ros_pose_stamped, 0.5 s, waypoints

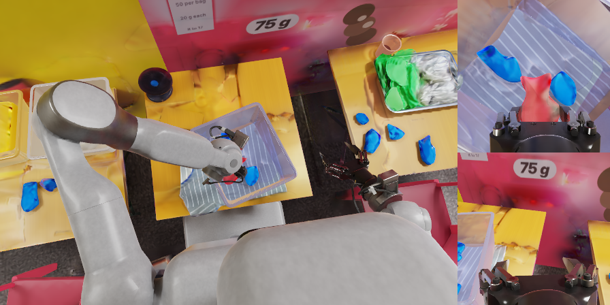R 295 -331 262, 78 19 -59, 25 -97 1, 88. L 298 -20 134, 5 -14 -99, -65 -76 7, 58. Camera 127 26 1129, 23 -3 -97, -15 -99 0
right_pose: {position: {x: 0.2947, y: -0.3313, z: 0.2619}, orientation: {x: -0.884, y: -0.112, z: -0.450, w: 0.052}}
right_gripper: {position: 0.0877}
left_pose: {position: {x: 0.2977, y: -0.0197, z: 0.1345}, orientation: {x: 0.936, y: -0.344, z: 0.047, w: 0.055}}
left_gripper: {position: 0.0576}

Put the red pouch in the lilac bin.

right_gripper: {position: 0.0878}
left_pose: {position: {x: 0.2919, y: -0.0145, z: 0.0822}, orientation: {x: 0.936, y: -0.345, z: 0.045, w: 0.053}}
left_gripper: {position: 0.0387}
